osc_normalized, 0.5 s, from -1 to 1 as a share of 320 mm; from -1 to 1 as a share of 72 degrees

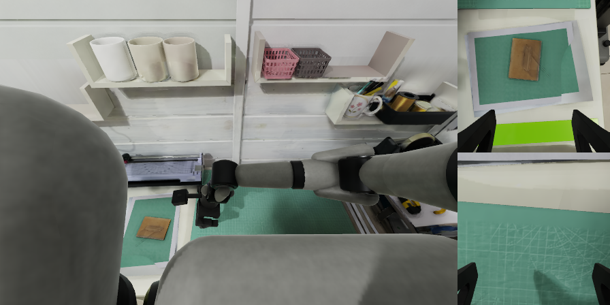R 330 141 88, -1 30 -95, 100 7 1, 89. L 298 428 270, -2 -54 -84, -100 2 1, 60. Base. Camera 62 60 656, 70 -1 -71, -1 -100 0

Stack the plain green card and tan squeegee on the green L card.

[-0.012, 0.005, 0.006, 0.003, 0.004, 0.004, -0.99, 0.000, 0.000, 0.000, 0.000, 0.000, 0.000, -0.34, 0.000, 0.000, 0.000]
